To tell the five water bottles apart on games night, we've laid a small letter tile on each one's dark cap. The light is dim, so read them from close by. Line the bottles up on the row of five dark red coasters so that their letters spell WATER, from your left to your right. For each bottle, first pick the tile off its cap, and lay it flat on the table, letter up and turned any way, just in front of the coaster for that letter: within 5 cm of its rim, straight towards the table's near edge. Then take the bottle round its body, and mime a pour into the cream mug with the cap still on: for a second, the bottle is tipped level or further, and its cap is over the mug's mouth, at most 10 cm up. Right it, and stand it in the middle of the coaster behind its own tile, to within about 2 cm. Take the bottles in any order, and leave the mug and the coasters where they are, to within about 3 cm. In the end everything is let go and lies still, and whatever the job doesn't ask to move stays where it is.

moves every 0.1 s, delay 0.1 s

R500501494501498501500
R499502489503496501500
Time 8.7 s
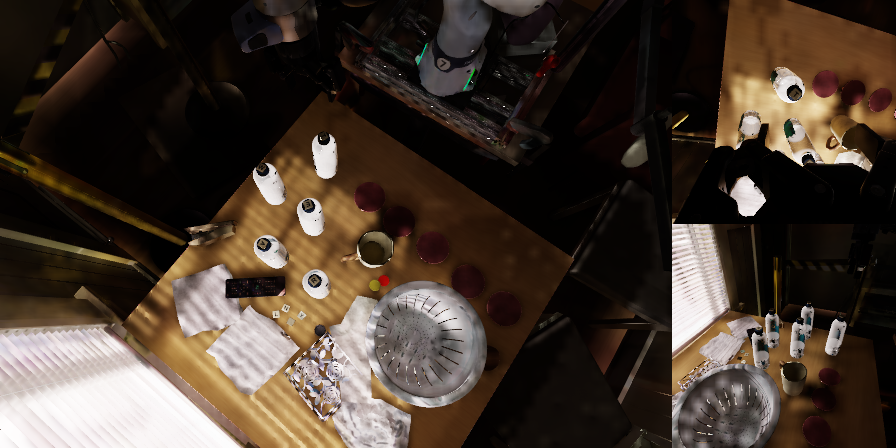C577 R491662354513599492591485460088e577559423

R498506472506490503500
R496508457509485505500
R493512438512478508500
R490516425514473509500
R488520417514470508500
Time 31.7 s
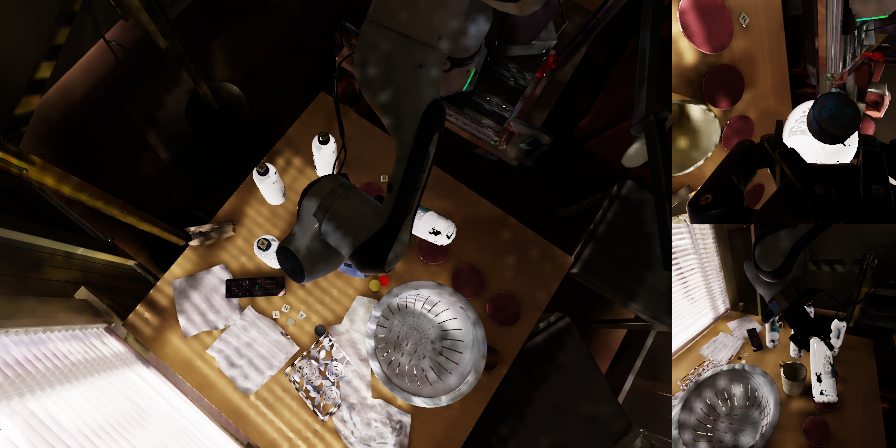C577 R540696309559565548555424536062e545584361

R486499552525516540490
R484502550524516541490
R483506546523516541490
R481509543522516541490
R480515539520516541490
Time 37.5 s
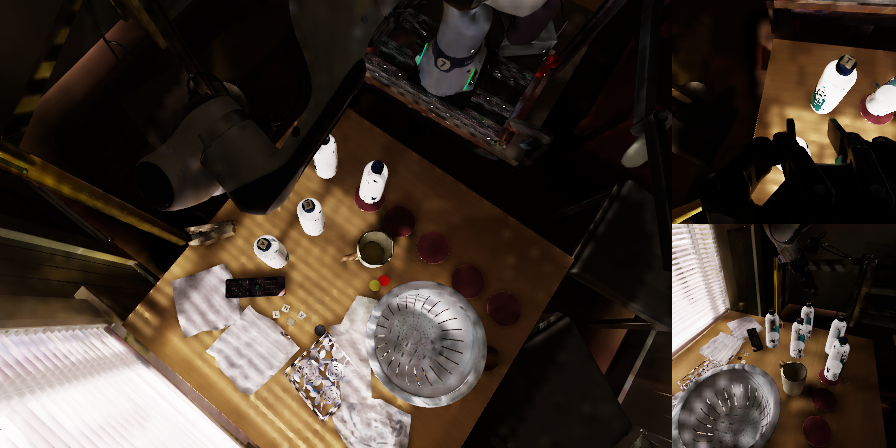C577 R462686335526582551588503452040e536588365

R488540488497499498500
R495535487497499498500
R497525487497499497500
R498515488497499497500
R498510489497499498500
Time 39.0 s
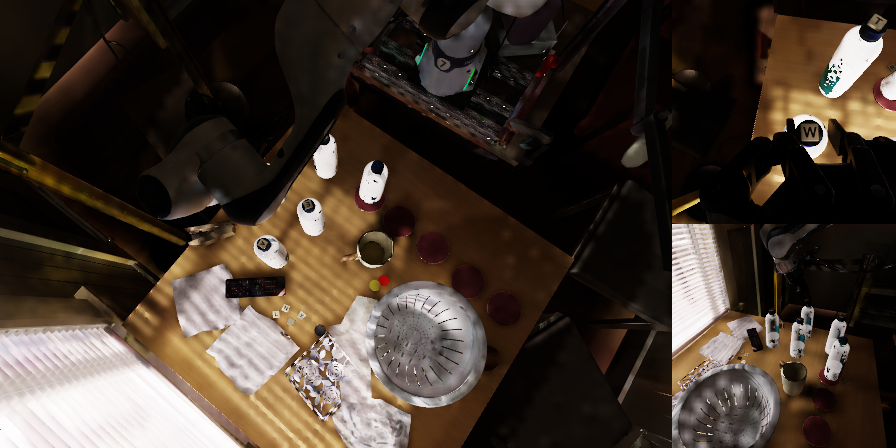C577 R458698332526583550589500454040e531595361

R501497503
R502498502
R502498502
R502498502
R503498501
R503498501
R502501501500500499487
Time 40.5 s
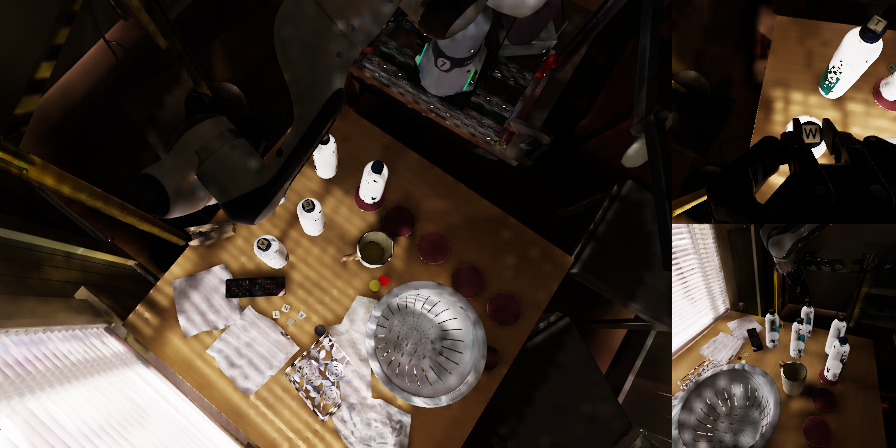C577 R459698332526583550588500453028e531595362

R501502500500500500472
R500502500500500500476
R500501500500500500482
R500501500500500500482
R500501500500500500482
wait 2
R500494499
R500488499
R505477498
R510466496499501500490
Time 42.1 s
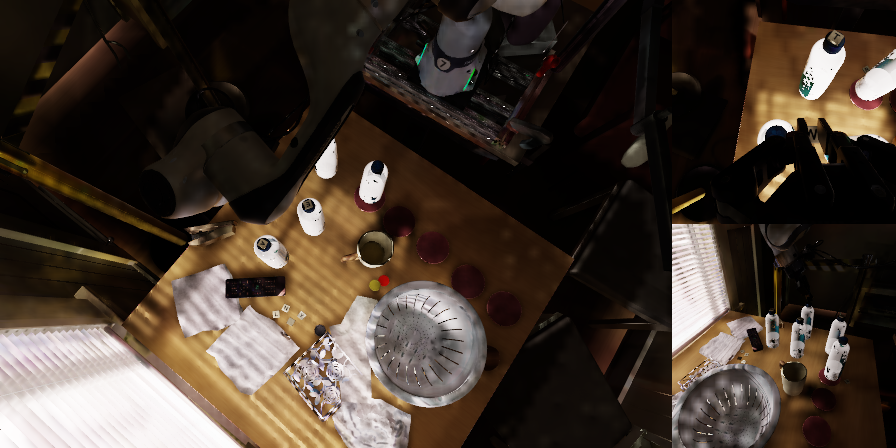C577 R470690326529584546586498449018e537588363

R595505472499513505490
R593510473498513506490
R591513473498513507490
R589515474498514507490
R588516474498514508490
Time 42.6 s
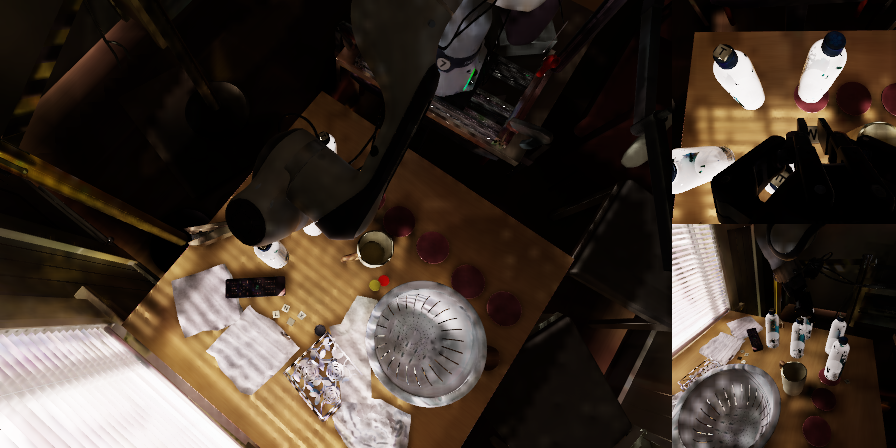C577 R507695311533585541577500437018e550579365

R586518474499514508490
R585519473499514508490
R584520472499515507490
R584520472498515506490
R583520472498516506490
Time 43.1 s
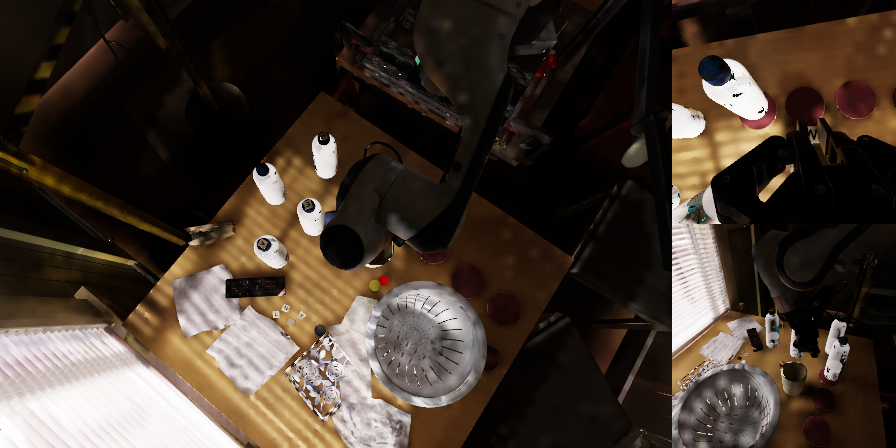C577 R541704299533587535567505426018e560576364

R582520472498516505490
R581521471499516504490
R581523470499517503490
R580527468499517502490
R580530467500518501490
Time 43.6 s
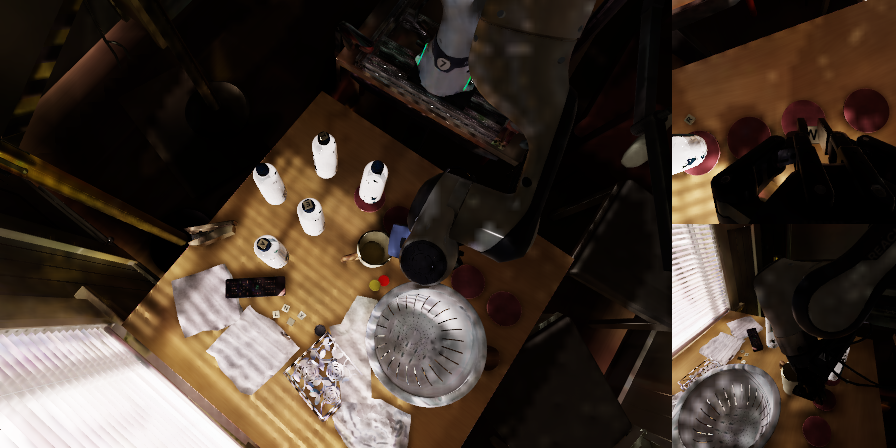C577 R573712288537589527552504415018e568577360

R580533466500518499490
R579535464500519498490
R578536460500520496490
R578537457501520494490
R576540456501520493490
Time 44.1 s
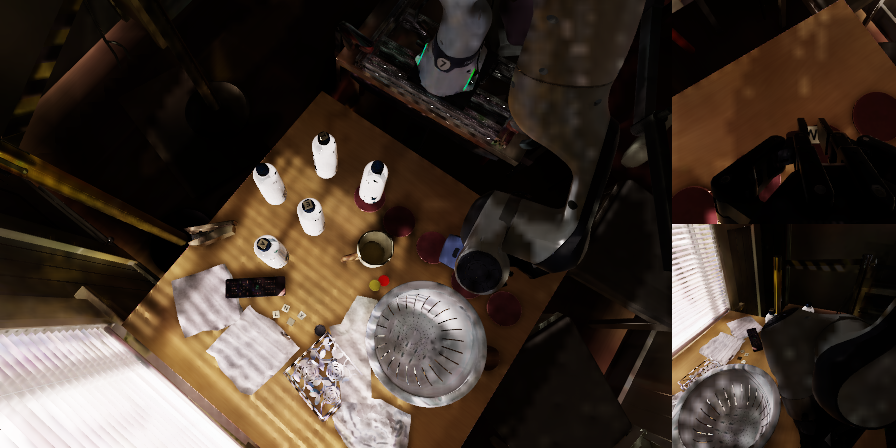C577 R604724277546587517532502405018e575584352

R575543455501520493490
R563546461501517494490
R553548466500514496490
R534547474500510497490
R521544480500507499490
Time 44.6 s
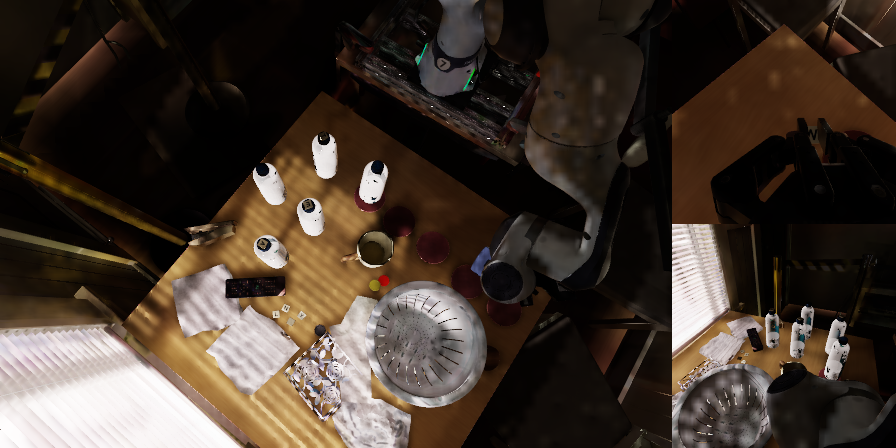C577 R627739267555583508515500401018e580597342

R510535484500505499490
R506526486500503499490
R505515487
R505507488
R504503490
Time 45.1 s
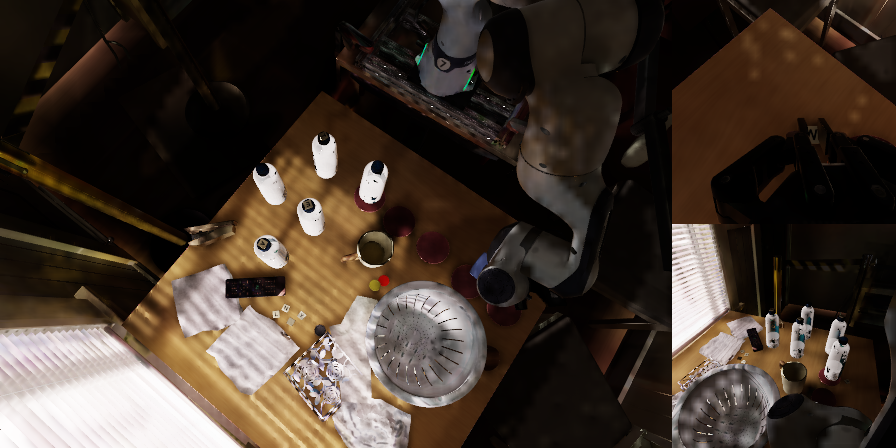C577 R628749265555583508512501401018e581605337

R504501491
R504501493
R504501494
R503502496
R501502498
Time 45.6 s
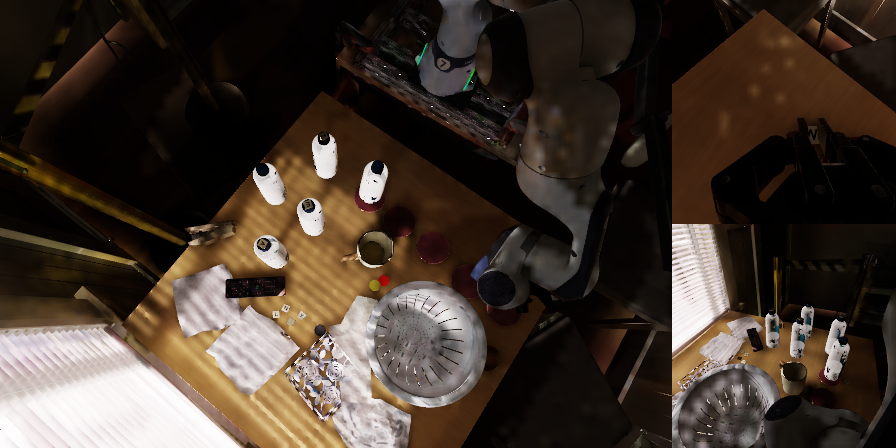C577 R629749263556583507511500401018e581606337

hold
hold
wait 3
R500501501
R500503501
R500503501500500501516
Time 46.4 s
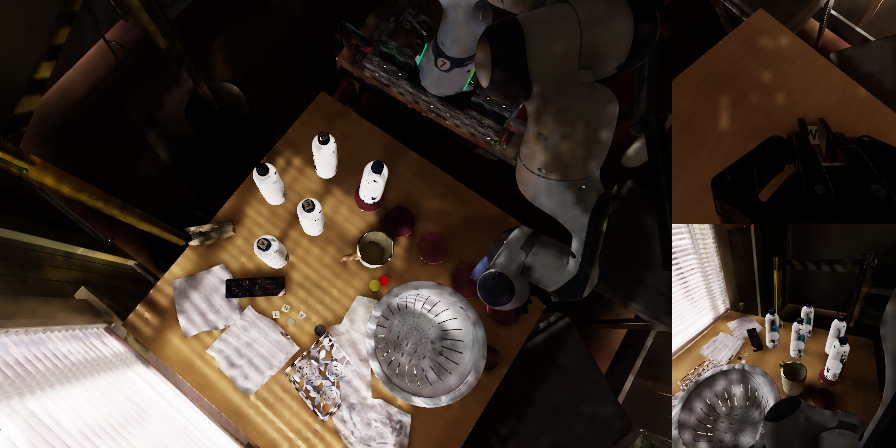C577 R629750263556583506511500401018e581607336

R500502501500500501516
R500492501500500500516
R500483501500500500508
R494467504
R487452508501501499500
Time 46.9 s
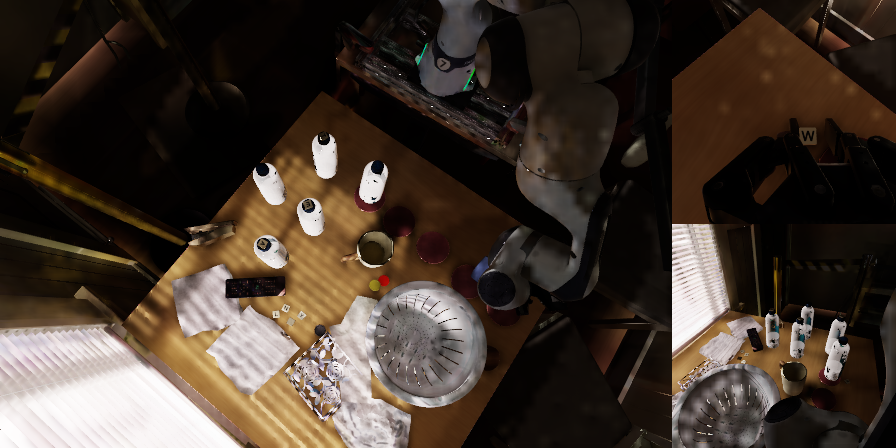C577 R629749262556583505511499401034e580605337

R468439521503501497506
R450431535505502495506
R431430547506503494514
R421432554505503494510
R418437558504503494516
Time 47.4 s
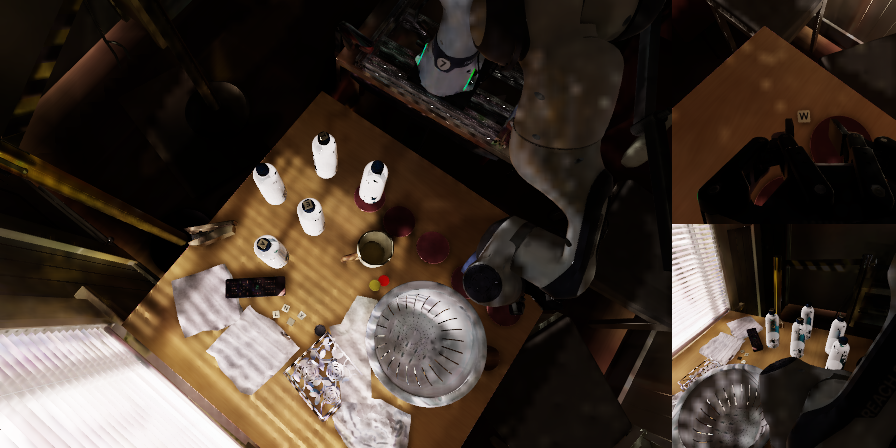C577 R613730265560580504506501400050e573592346

R419441560503503493509
R420446559502504493515
R421449557502505493509
R421453554501506494515
R421456551501507494509
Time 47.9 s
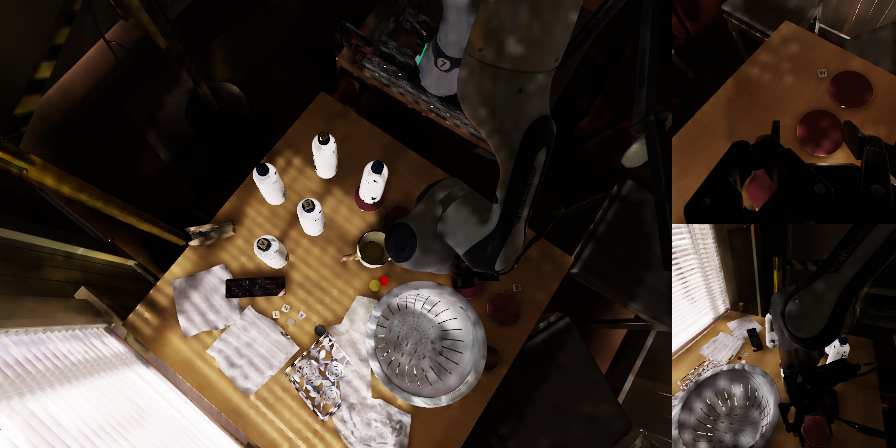C577 R583714278565576501498504400069e562579359

R420459550500507495514
R419462550500507495508
R418465550500508496509
R418467549500508497500
R419469549500508497500
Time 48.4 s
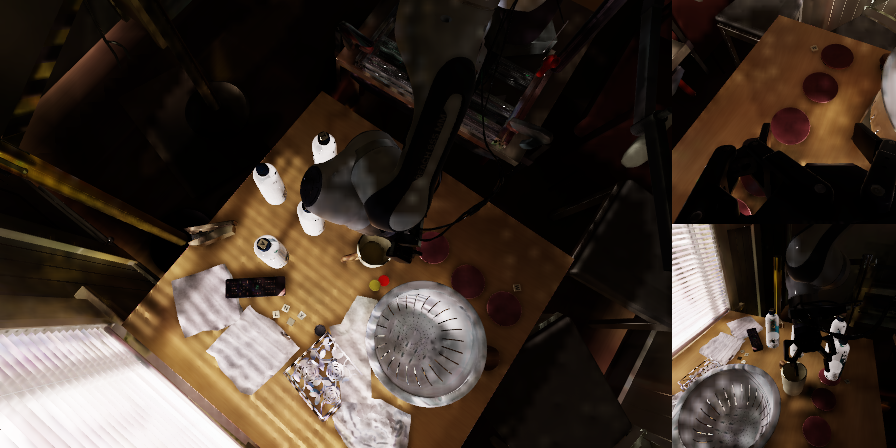C577 R546701292569572489481503402088e554573371

R420469547500508497500
R419471546499509498500
R418473546499509498500
R418476547499510499500
R418479548499510499500
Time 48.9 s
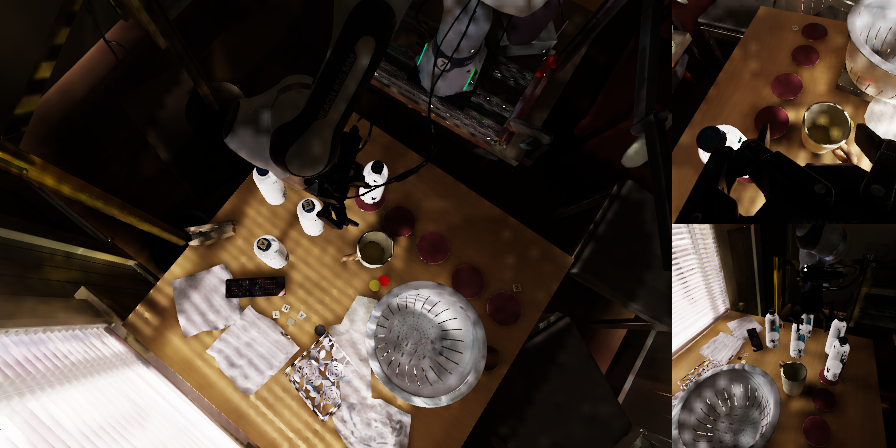C577 R516693305567571476465501406088e547572379

R418484548499510499500
R418489548500510499500
R418496548500510499500
R417501548499511499500
R419511546499511498500
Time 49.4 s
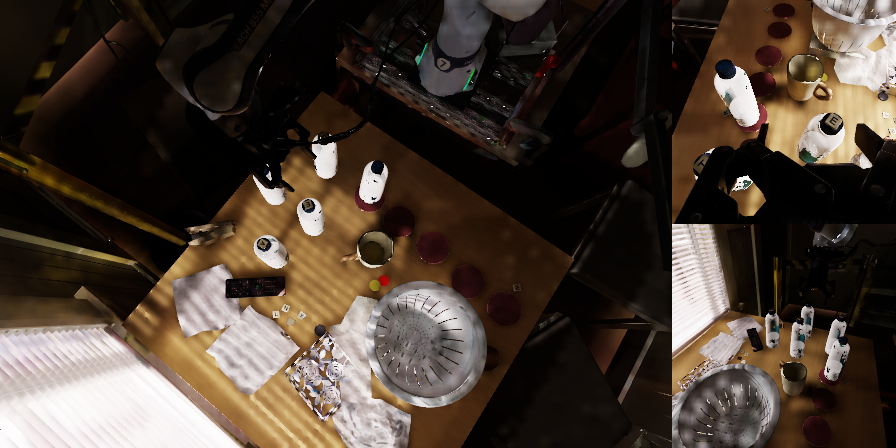C577 R480688323558572461446497416088e536576384

R420518544498512498500
R431533537498511496500
R442546531498510495500
R461555520499507493500
R474559512499505493500
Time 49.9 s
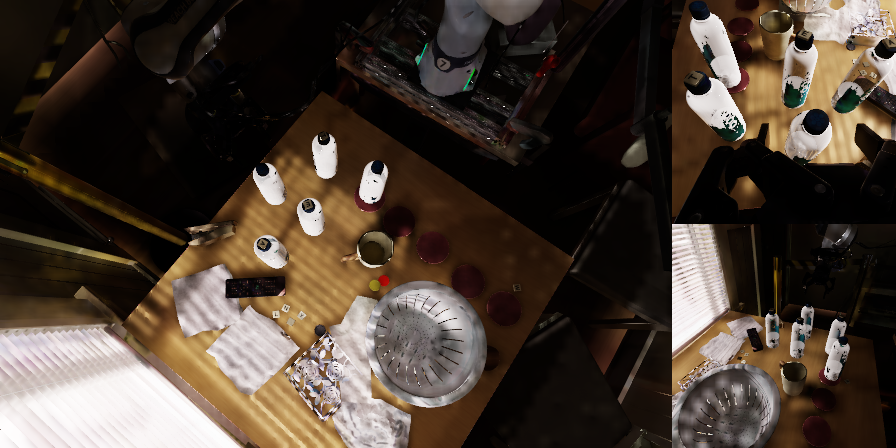C577 R454699337550570449431497428088e522587385

R486547505499502494500
R493533501499500495500
R496515500499499497500
R497502500
R498495501
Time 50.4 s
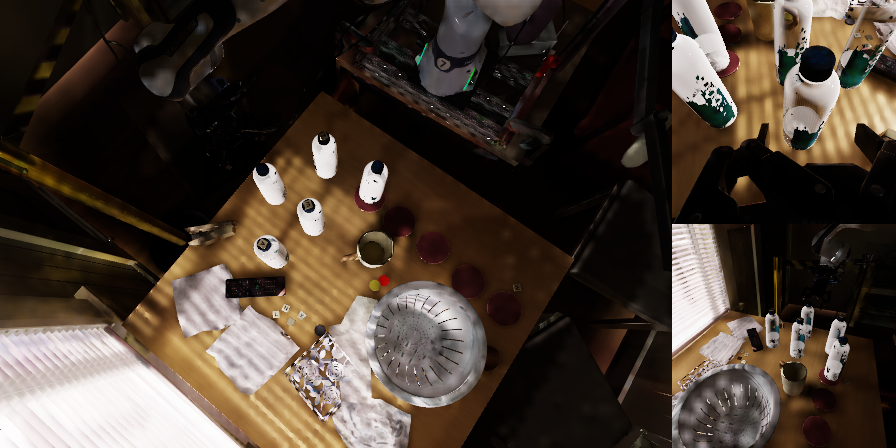C577 R451714338551568448429500430088e514598383

R499493503
R501493504
R502494504
R502495504
R502497503
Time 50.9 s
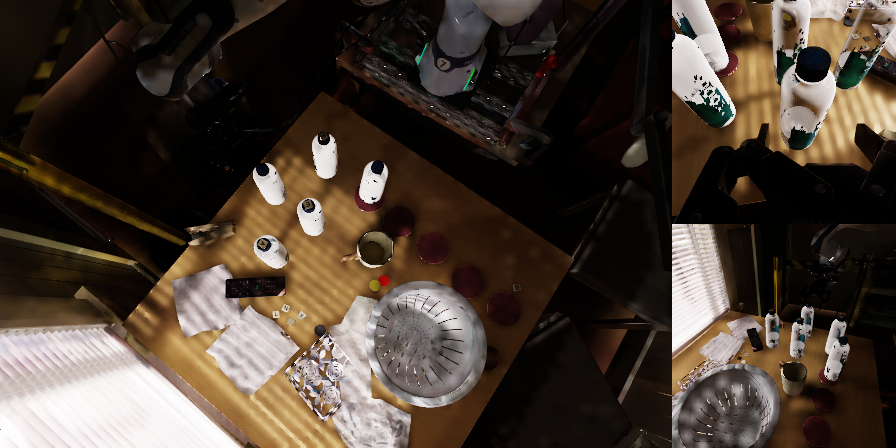C577 R450713338552567448429500430088e513599383

R501498502
hold
hold
hold
hold
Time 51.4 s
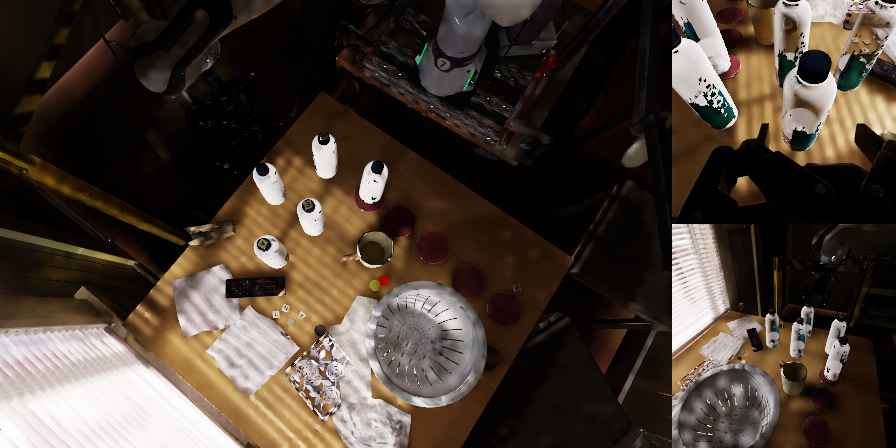C577 R450712338553567447429500430088e513599383

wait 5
R503503498
R506505494
R515511484
R523516476
R527519473
R527520473
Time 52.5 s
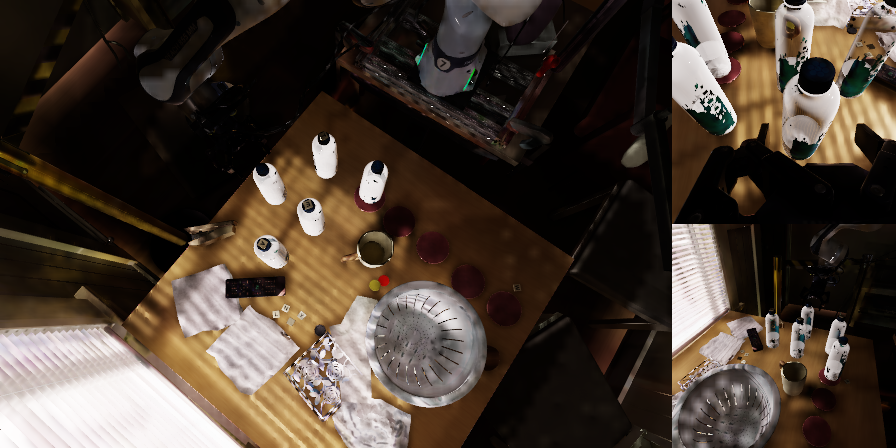C577 R455715334555566448431501428088e514599382

R523516477
R519512481500503502500
R512507488500504502460
R507503493499504502460
R503500496499504502460
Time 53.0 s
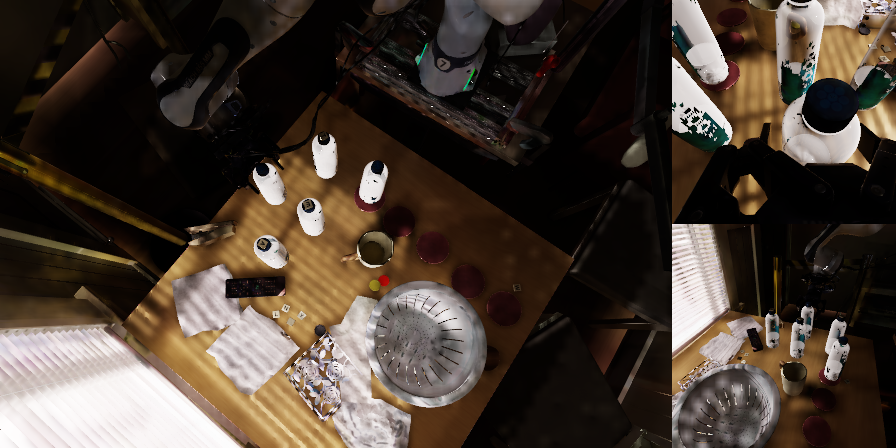C577 R461720327556567451432502426074e515599378

R501498498499504502460
R500497498499504502460
R499497499499504502460
R499490500499504502460
R498482500499504502460
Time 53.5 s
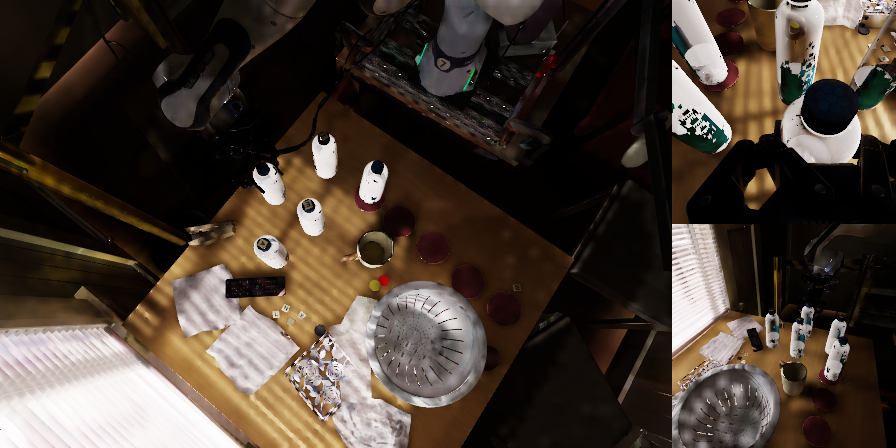C577 R461720327555566450432502427063e516598378

R502463497503501504490
R506445494506498507490
R517430487514492513490
R527422481521488519490
R536424475525485525490
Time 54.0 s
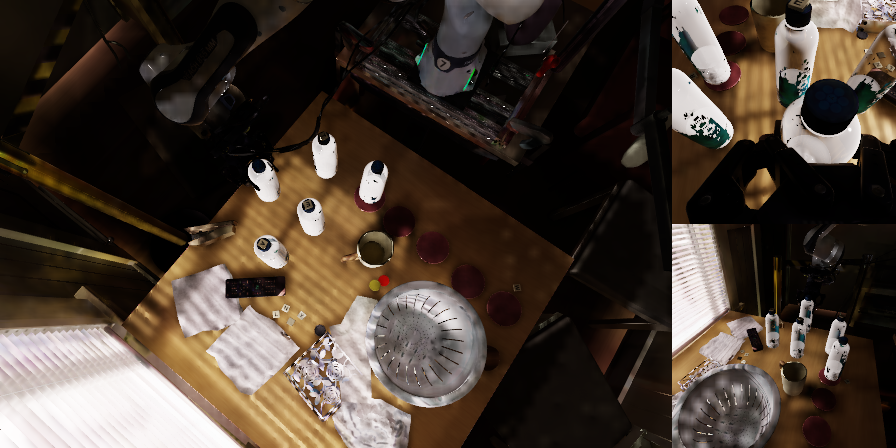C577 R460709326553574457436501423063e522591378

R541429473526485528490
R543440475525485530490
R541449480523486530490
R538460482520486531490
R536467483518486531490
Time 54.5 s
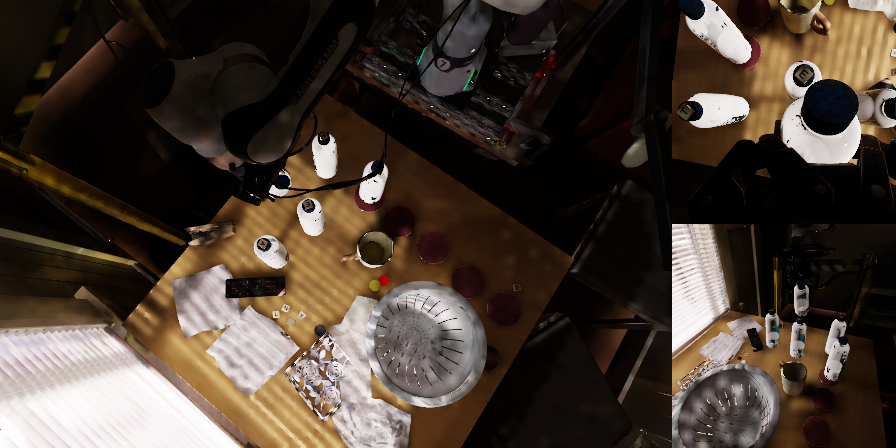C577 R474684312523597500457510410063e548573376

R536475481516485532490
R537479479515485532490
R540487476513484533490
R542492474511483533490
R544502473508482533490
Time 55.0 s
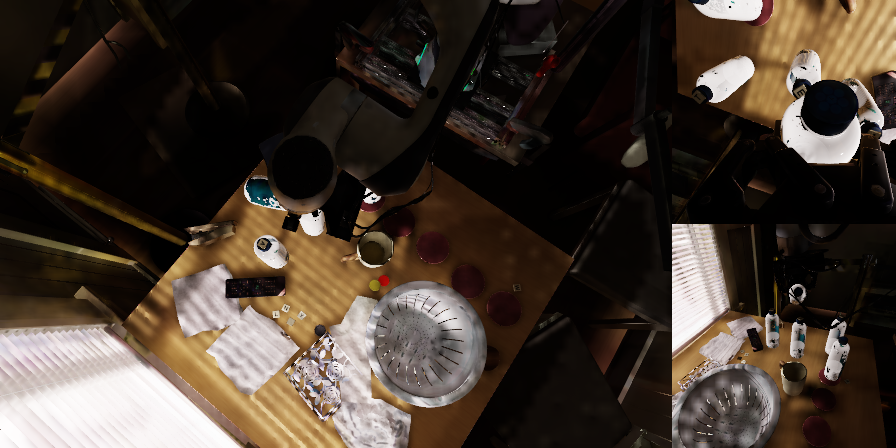C577 R485678303484596522472517406063e561567378

R545508473507481532490
R544519474505480532490
R543528473504478531490
R538543474503477529490
R534556474503477527490
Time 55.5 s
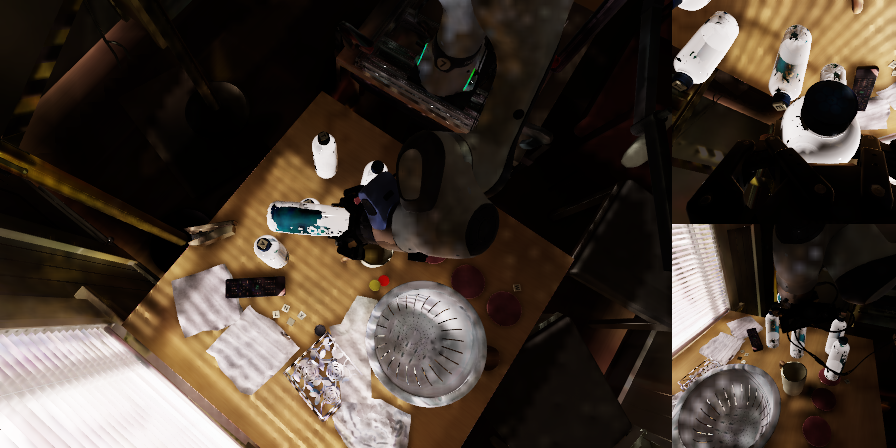C577 R502684292440577522490520403063e570568374

R525560479502480521490
R518559482501483517490
R510544486500488512490
R504530489500491508490
R501513490499494505490
